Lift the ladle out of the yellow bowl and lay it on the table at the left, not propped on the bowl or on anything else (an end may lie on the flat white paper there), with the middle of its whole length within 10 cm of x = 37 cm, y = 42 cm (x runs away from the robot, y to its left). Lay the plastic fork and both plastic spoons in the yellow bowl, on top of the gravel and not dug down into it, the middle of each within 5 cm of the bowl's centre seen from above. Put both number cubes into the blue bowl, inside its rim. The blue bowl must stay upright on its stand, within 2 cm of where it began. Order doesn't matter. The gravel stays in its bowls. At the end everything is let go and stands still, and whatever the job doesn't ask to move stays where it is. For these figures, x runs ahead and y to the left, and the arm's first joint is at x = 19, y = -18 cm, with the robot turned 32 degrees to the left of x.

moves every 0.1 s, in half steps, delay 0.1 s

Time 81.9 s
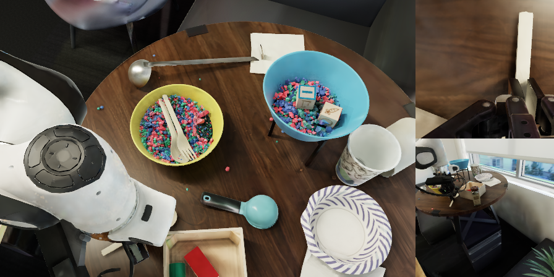C563 R468666281500600501450499586010e374530295

R501486502
R501468504
R499426504
R497386505
R495356518499510503490
R493342530499522503490
R492370545499536503490
R493406555497546505490
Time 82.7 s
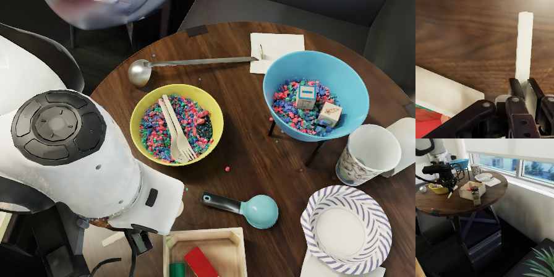C563 R472650283501600501453499589010e368529296

R493444557498552507490
R495470556499556509490
R498480553499558509490
R502484552499558509490
R506486551499560511490
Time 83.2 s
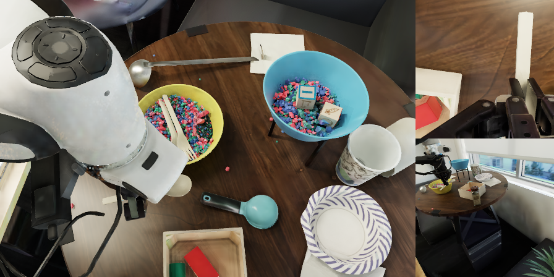C563 R473643294501600501482499598010e364528298

R509486552499560511490
R510486551499560511490
R510486551499558511490
R509484552499558511490
R509484552499558511490
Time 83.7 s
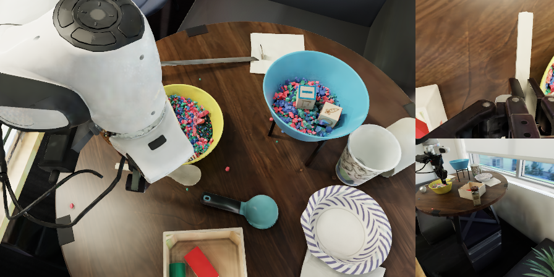C563 R477643305498600503516498599010e369529300

R508484550499558509490
R508484550499558509490
R508484550499558511490
R508484550499560511490
R508482550499560511490
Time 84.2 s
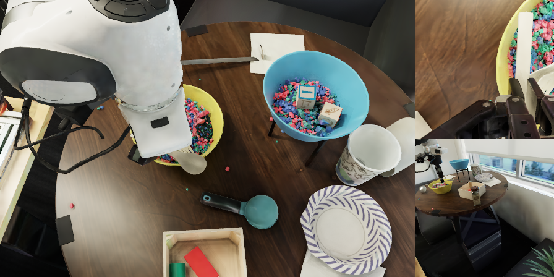C563 R480644314497600505544497590010e373530300

R508484550499558511490
R508484550499558511490
R508484550501558510490
R507482548501556508490
R505482541501550508490
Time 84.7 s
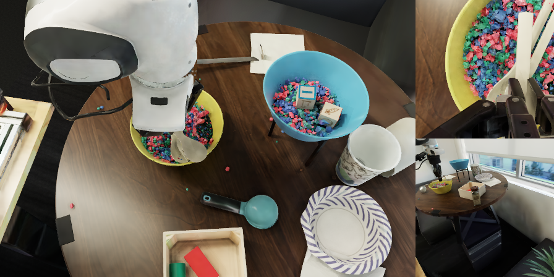C563 R485644326497600509574497567010e378531302

R504482532498542507490
R500482519498530507490
R499482515498526507490
R498482513499524504490
R498482513499524504490
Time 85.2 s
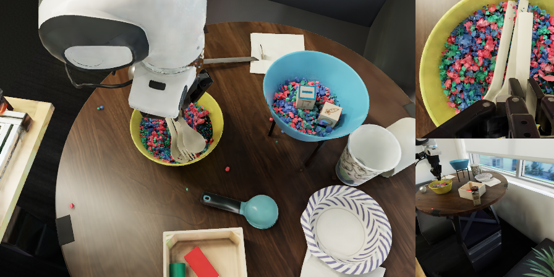C563 R486644331497599510586497552010e381532302

R499482515499524504490
R499484517499524504490
R501484516497522505490
R499484511497516503490
R497484505497512503490
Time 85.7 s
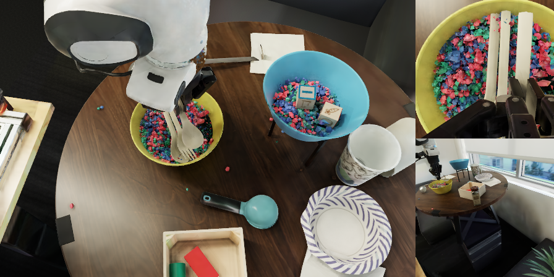C563 R487644335497599512591498541010e382532303

R496484499497508503490
R494482496496508501490
R494482496496506501490
R494482494496506501490
R494482494
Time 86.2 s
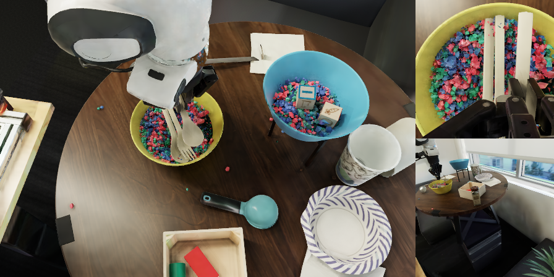C563 R488644336497599512592498538010e383532303

R492486494
R489488493
R489492493
R491494492
R494498496
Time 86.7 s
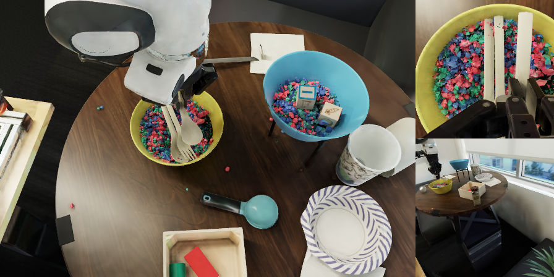C563 R488642336496599511593499536010e382532303

R497502497
R497504499
R497506499
R497506499
R497504499
hold
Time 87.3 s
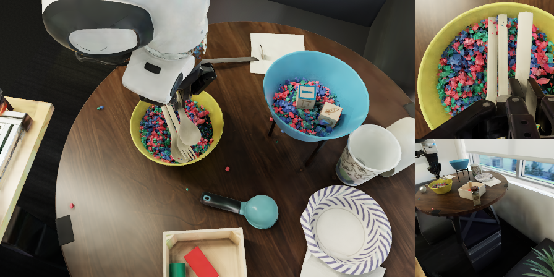C563 R487642335496599510593500536010e381532303

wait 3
R503518501
R504538501
R504552501
R509562501
R511562503
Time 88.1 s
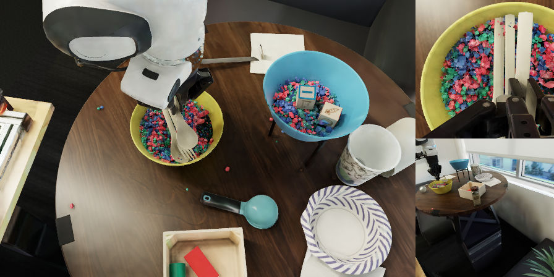C563 R486646335495599510593501536010e382532303

R514556504
R516538505
R516524505
R516512505501500497514
R516508503501500497511
